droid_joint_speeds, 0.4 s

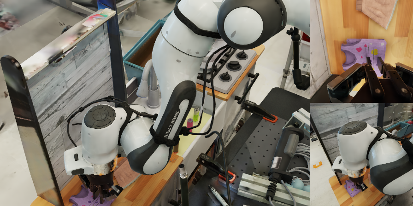R joints 14 65 16 -94 -47 158 -34, 558 329 35, 12 1 -99, -99 -12 -12, 22. Camera -5 795 1050, 45 -58 -68, -79 -62 0

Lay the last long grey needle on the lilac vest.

[-0.31, -0.28, -0.09, -0.52, 0.05, 0.19, 0.24, 0.75]
